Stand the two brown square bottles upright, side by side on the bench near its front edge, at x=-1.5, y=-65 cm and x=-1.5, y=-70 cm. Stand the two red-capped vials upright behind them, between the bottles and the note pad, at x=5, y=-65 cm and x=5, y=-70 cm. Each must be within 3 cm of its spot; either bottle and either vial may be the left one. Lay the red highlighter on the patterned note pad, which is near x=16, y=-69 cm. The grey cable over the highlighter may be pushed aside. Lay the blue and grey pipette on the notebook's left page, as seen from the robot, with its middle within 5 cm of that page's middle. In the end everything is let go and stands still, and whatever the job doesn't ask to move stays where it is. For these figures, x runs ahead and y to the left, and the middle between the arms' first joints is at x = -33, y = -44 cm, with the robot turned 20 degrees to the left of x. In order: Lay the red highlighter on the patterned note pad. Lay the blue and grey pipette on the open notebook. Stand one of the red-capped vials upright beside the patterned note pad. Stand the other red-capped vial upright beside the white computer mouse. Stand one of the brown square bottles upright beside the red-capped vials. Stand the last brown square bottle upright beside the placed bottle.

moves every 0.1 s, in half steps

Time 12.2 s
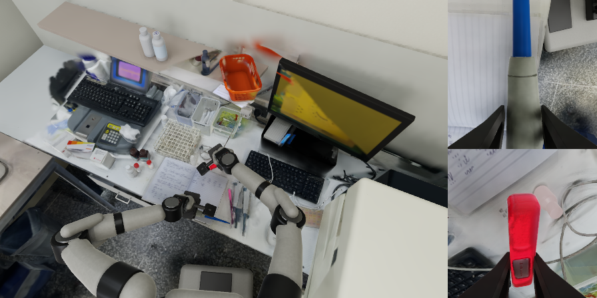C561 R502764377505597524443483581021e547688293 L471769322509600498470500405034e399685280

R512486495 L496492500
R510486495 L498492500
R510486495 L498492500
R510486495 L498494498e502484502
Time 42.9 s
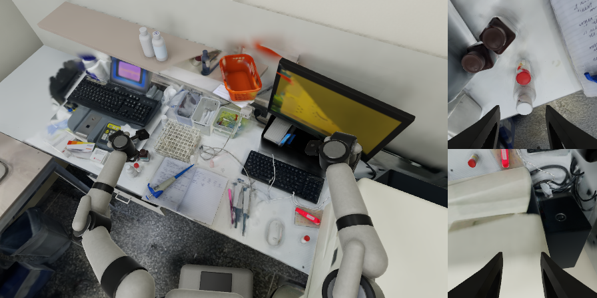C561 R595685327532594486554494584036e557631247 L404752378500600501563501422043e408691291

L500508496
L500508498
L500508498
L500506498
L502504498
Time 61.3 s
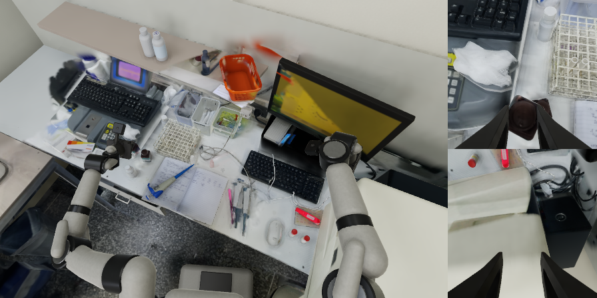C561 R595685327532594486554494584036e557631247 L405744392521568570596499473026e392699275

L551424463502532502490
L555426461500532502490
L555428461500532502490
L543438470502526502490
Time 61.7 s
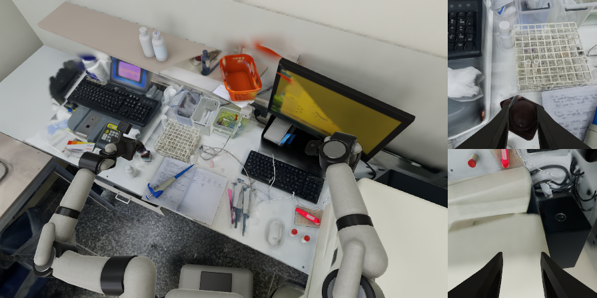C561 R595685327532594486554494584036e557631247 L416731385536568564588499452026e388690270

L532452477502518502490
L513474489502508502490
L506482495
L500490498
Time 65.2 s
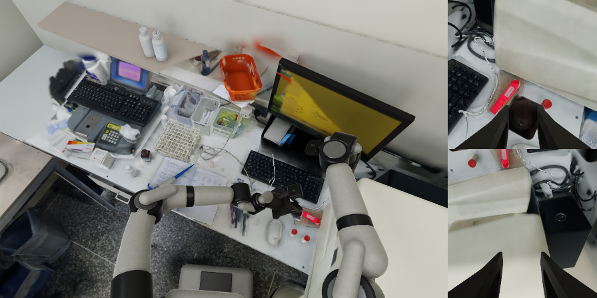C561 R595685327532594486554494584036e557631247 L572732309584553490497487401026e450679301

L556568346518534518490e599458485
L530570373518528518490e587464480
L513566400518524516490e572472477
L505556427515520513490e558478479
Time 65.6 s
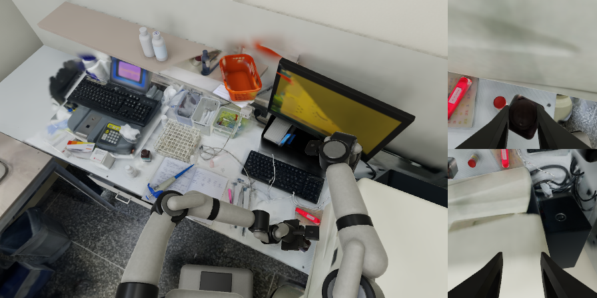C561 R595685327532594486554494584036e557631247 L577746284574565481478497403026e466672298

L500544454511512509490e543484482
L498528476507506505490e525492490
L497514494e510498495
L498506504
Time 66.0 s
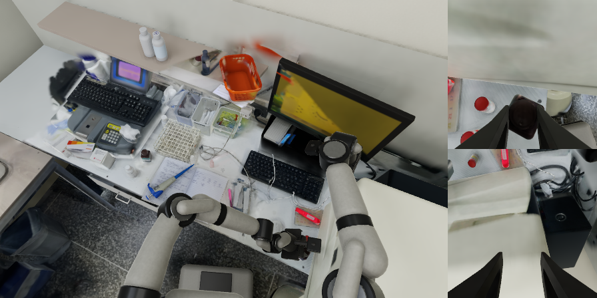C561 R595685327532594486554494584036e557631247 L577750279571568480473499404026e471670296

L499506506
L499506506
L498508504
L498506504
L498504502
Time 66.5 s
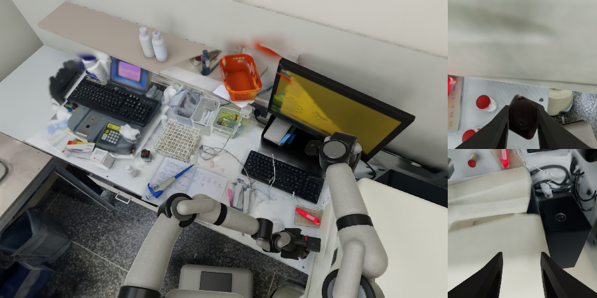C561 R595685327532594486554494584036e557631247 L577751279571568480473500404026e471670296

hold
hold
L502514500
L504524498
L506530495
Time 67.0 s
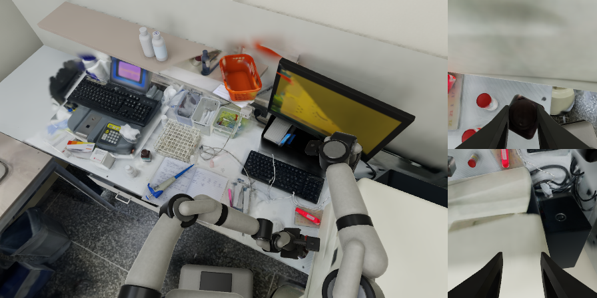C561 R595685327532594486554494584036e557631247 L577754280570569481474500403026e472672296

L507528493
L507526493
L508528495
L505530493
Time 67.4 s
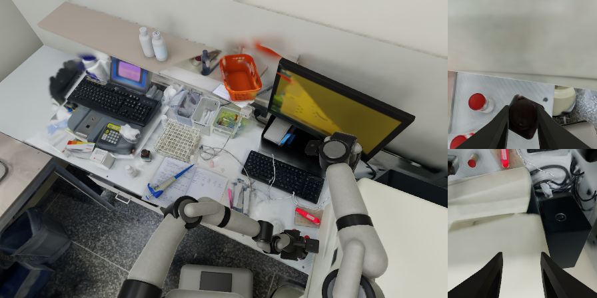C561 R595685327532594486554494584036e557631247 L578760280570569481474500403026e475676296

L505528493
L505526493
L506524495
L504524496
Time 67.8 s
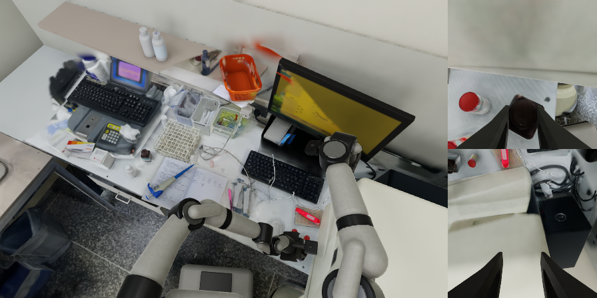C561 R595685327532594486554494584036e557631247 L579765279570569481474500403026e476680295

L504526496
L504522496
L502516496
L494520499
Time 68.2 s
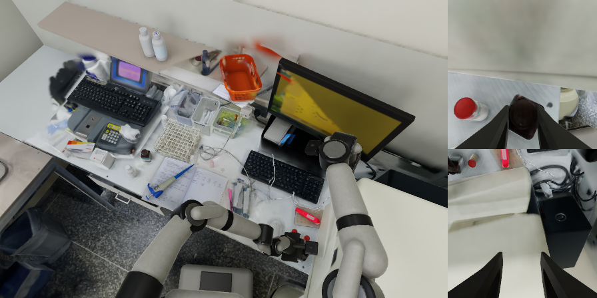C561 R595685327532594486554494584036e557631247 L581767279572567481474500403026e477683295

L492518499500502504519
L488518497500502504519
L486518499503502506516
L494506501
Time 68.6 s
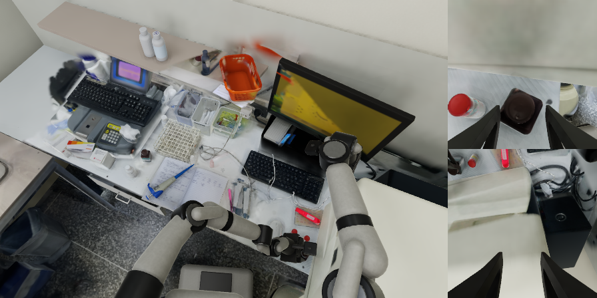C561 R595685327532594486554494584036e557631247 L580769279571567481474500403043e478684295

L496502500
hold
hold
L498492500
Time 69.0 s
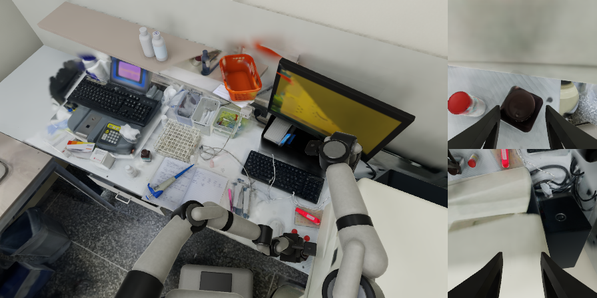C561 R595685327532594486554494584036e557631247 L580770279571568481474501404043e477683295

L498480500
L487460511
L474444520
L453444536
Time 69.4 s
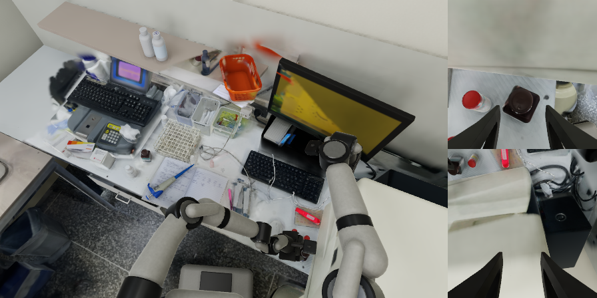C561 R595685327532594486554494584036e557631247 L576762280571568481473501404043e473677296

L440444546
L438442548
L440440550
L442438545
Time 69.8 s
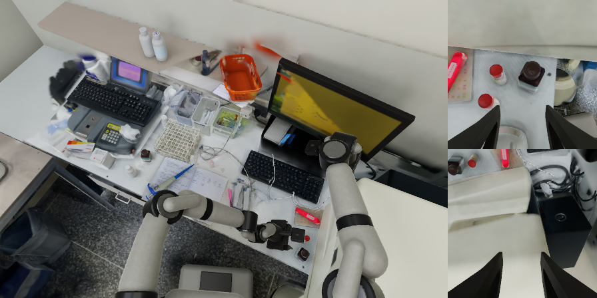C561 R595685327532594486554494584036e557631247 L564751288570569481473501404043e461666297

L442438544
L455448536500498498505
L467458529500498498505
L485474511
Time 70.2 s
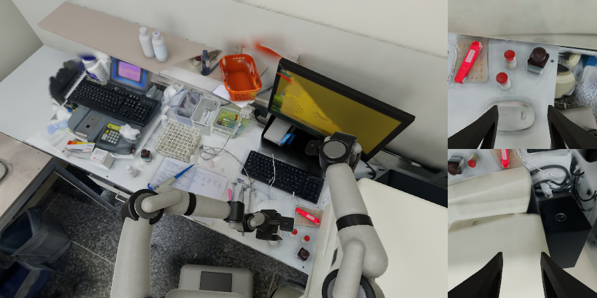C561 R595685327532594486554494584036e557631247 L555743295569570482474501403047e452658295

L500484502
L504492496
L505492493
L505492493
L505492493
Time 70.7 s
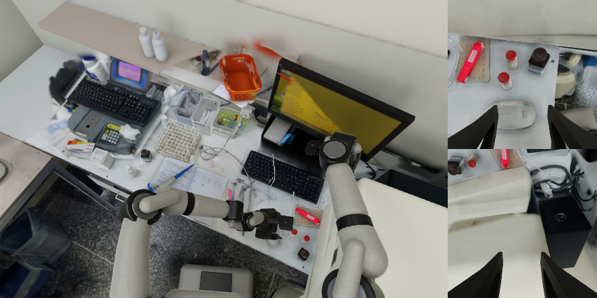C561 R595685327532594486554494584036e557631247 L555742295570569482474501403047e451657294

L504494496
L502496498
hold
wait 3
L498494522500494498500e490504503
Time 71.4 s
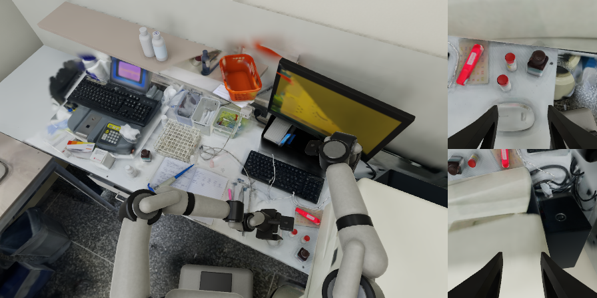C561 R595685327532594486554494584036e557631247 L555741295570569482474501403047e450658294

L491480581499482494500e468514507
L467468666501464490500e439528512
L416472747503442490500e413542510
L341490800501426494500e390552504
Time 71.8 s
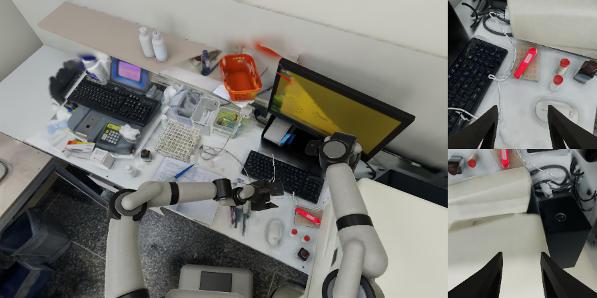C561 R595685327532594486554494584036e557631247 L548732329579561503501503400047e439663296

L376510686498452500500e430536500
L322532685494446503500e425540491
L240548707488430505500e406554483
L276544667493442507500e426538483
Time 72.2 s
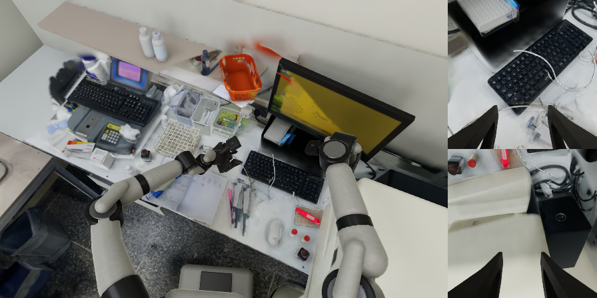C561 R595685327532594486554494584036e557631247 L509732372572560534542501409047e422671294

L205578637489436515500e421532469
L173590594483432512500e420542463
L245566568487448511500e443528471
L204576531484444520500e442520463
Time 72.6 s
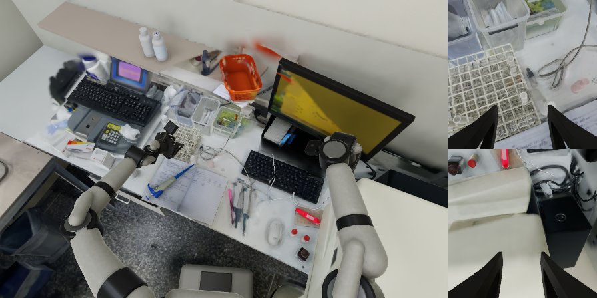C561 R595685327532594486554494584036e557631247 L452745391548568555575499434047e408676287

L229570497483450514500e449524465
L229560483485450513500e452520462
L284554468485462515500e465510469
L420530477491486507500e487506489
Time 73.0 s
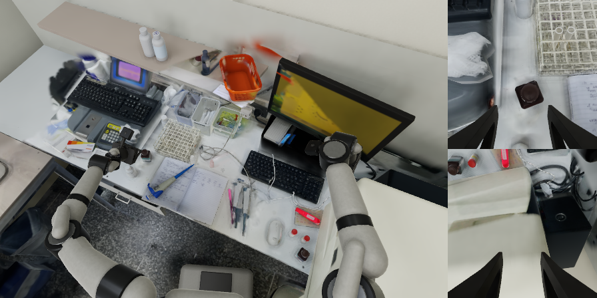C561 R595685327532594486554494584036e557631247 L407754388526576559591501459047e400679281

L506514495
L516504503
L508508497
L504508496
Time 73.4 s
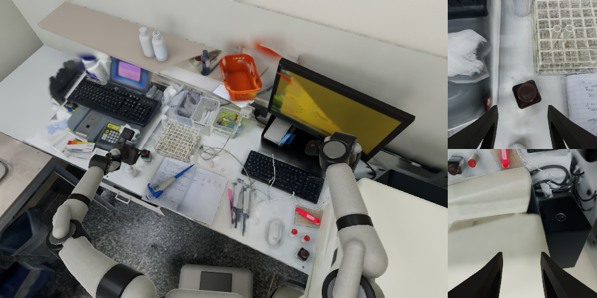C561 R595685327532594486554494584036e557631247 L408754388527576559591500458047e400679281

L504508496
L502508496
L502506498
L502504500
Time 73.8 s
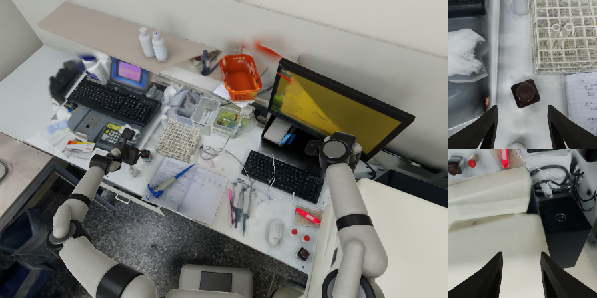C561 R595685327532594486554494584036e557631247 L409755388527576558591500458047e400679281

hold
hold
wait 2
L503508506
L505518514
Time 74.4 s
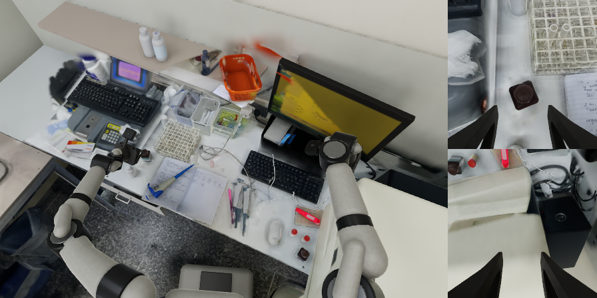C561 R595685327532594486554494584036e557631247 L410755389527577558590501457047e401680282

L514522519
L512524519
L512524517
L512520519
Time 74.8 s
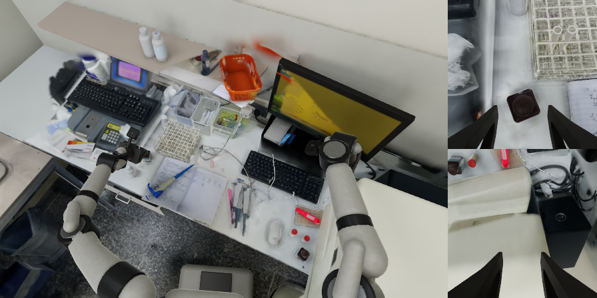C561 R595685327532594486554494584036e557631247 L411760392527577558590501457047e404684286

L509524515
L509526511
L507526509
L505526506
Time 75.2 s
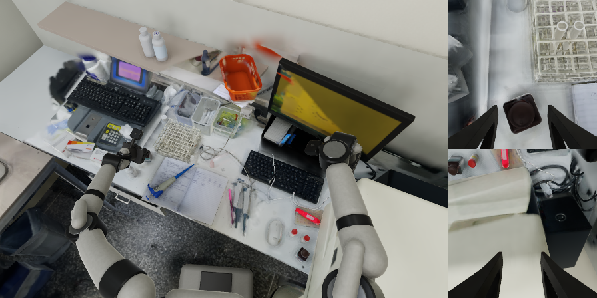C561 R595685327532594486554494584036e557631247 L413765394527577558590501457047e407687288

L502526504
L500518502
L498512502
L501506506
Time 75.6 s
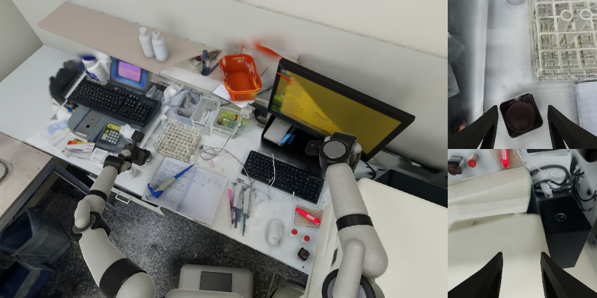C561 R595685327532594486554494584036e557631247 L413769394527577558590501457047e408690289

L501502506504500498460
L502502504502500498460
L500498502502500498468
L500498502502500498475
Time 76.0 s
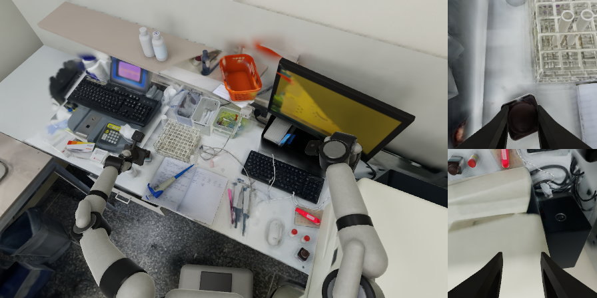C561 R595685327532594486554494584036e557631247 L413769394527577558590501457026e408690289

L500498502502500498475
L498498502502500498475
L498486502
L498474502
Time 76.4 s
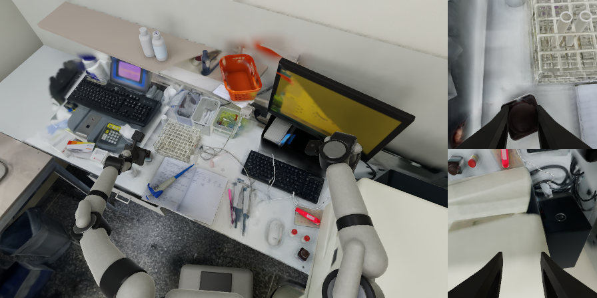C561 R595685327532594486554494584036e557631247 L413769394528576558590500457026e407689289

L496442500
L496412500
L506394497502506502490
L509398489502510504490
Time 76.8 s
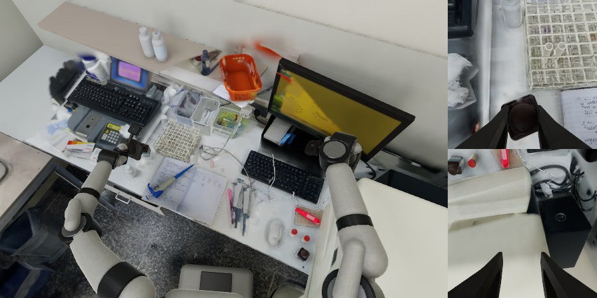C561 R595685327532594486554494584036e557631247 L415753394530576558589500455026e404681286

L531418469500522502490
L550428457500530500490
L545446462498526500490
L530456473500520502490
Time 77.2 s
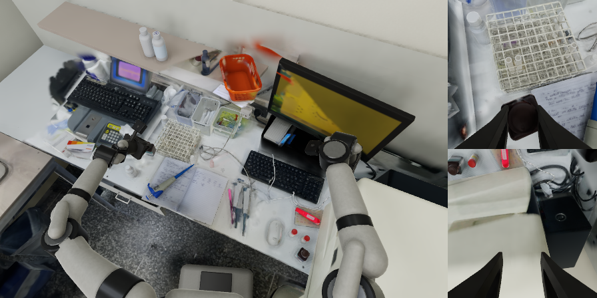C561 R595685327532594486554494584036e557631247 L425740387540576551579499439026e401673281

L508478483500510502490
L497494492
L493502495
L496502496
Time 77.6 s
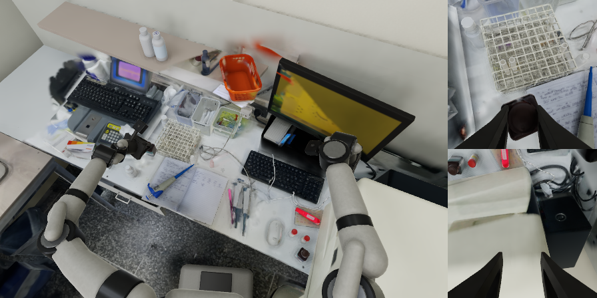C561 R595685327532594486554494584036e557631247 L426738386541576550578499437026e400671280

L496502496
L496502496
L496500498
hold
hold
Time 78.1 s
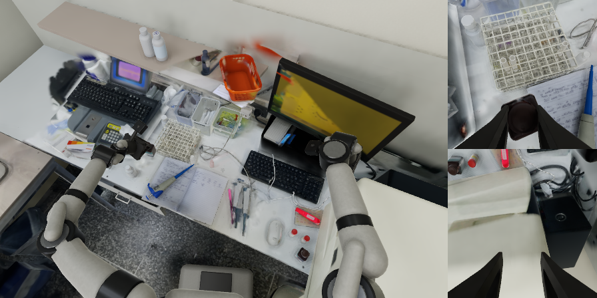C561 R595685327532594486554494584036e557631247 L425739386541576550578500437026e400671279

hold
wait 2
L516500501500502500490e504500504
L560502502502512498490e513502513
L625500505503528494490e529504527
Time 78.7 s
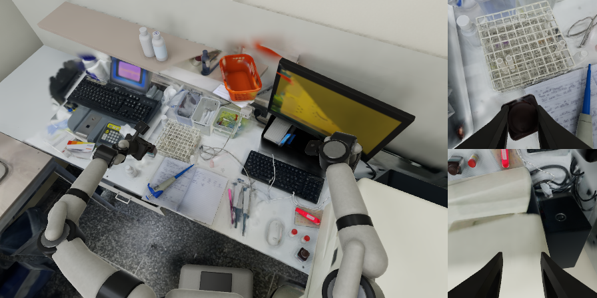C561 R595685327532594486554494584036e557631247 L429739385543576548575500434026e402671281

L699496502505546489490e546508544
L754488487505558488490e563506554
L786482460507568487490e578502557
L806480424507576489490e593498556
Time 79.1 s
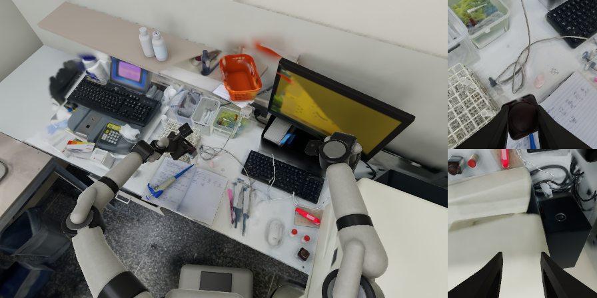C561 R595685327532594486554494584036e557631247 L477739380564572528543498410026e414671290

L694484444505548493490e561498535
L692484420505552493490e569494530
L716490378506566497490e591488532
L766494315506586497490e622486533
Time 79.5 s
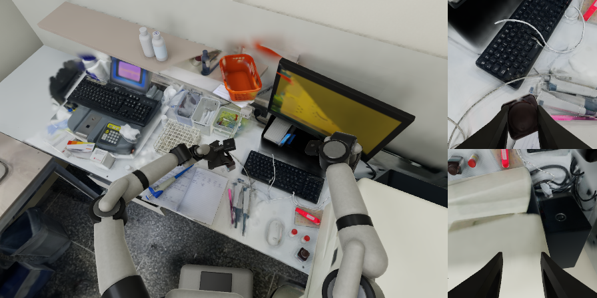C561 R595685327532594486554494584036e557631247 L519738360571570501501500400026e429670296

L686484364504560496490e584490520
L646492360504556500490e581488511
L626512340507562505490e595484503
L644520280505578506490e616482497
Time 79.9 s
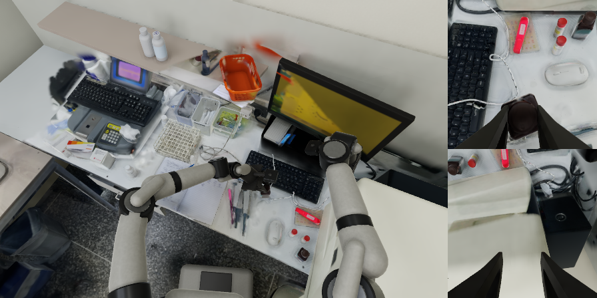C561 R595685327532594486554494584036e557631247 L549739328563572472457502410026e448667298

L631516265503580506490e618484489
L582522300505568508490e599486483
L542528348505552508490e577488481
L522522390503538508490e557492483
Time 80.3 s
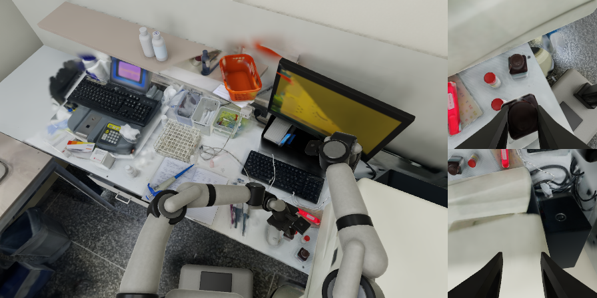C561 R595685327532594486554494584036e557631247 L564744292542576450423500436026e466664296

L514512430502524504490e535496489
L509502469500510500490e516500495
L505502489
L504500496
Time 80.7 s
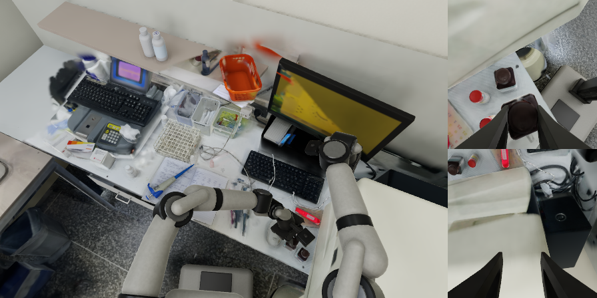C561 R595685327532594486554494584036e557631247 L565745285537577448418500442026e470664295

L502500496
hold
L504500498
L504498496
L502498496
hold
L504512498
L506524497
L506530495
L506530499
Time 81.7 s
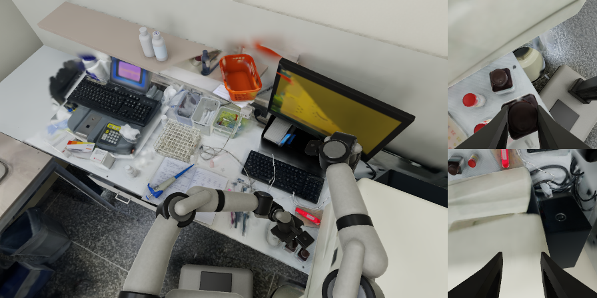C561 R595685327532594486554494584036e557631247 L566749284536577447418499443026e471667295

L506528499
L508528499
L508528499
L508530499
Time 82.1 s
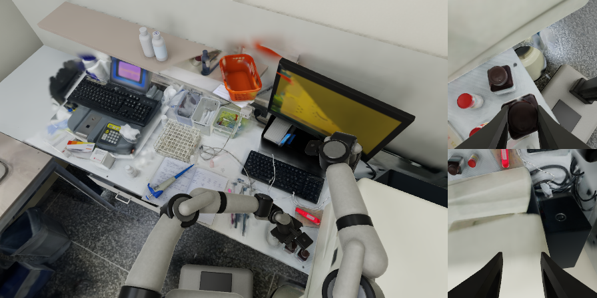C561 R595685327532594486554494584036e557631247 L566755284536577447418499443026e473671295

L506530499
L508528499
L508528499
L508528497
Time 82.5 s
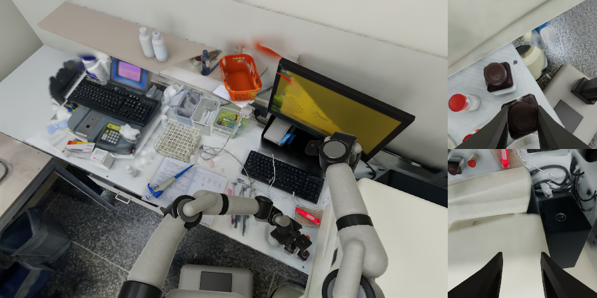C561 R595685327532594486554494584036e557631247 L567761283536577447418499443026e475675296

L506530499
L506526499
L506526499
L506526499
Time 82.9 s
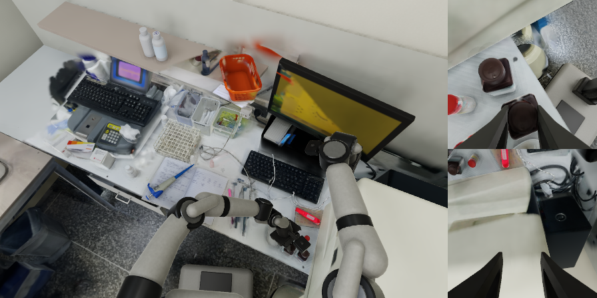C561 R595685327532594486554494584036e557631247 L568766283536577447418499443026e476679296

L504522500
L504514502
L504510502
L502506502502500498518
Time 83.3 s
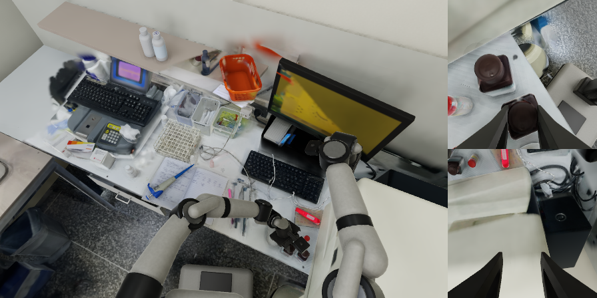C561 R595685327532594486554494584036e557631247 L568769283536576447418499443027e477681295

L502504502502500500518
L500504504502498500516
L500502504
L500504504
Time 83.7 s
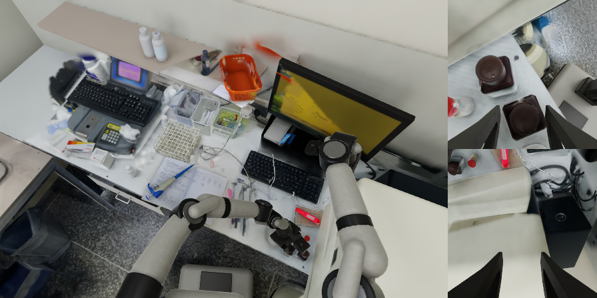C561 R595685327532594486554494584036e557631247 L569769283537577447418500443043e477681295

L498504504
hold
L498492502
L498480502
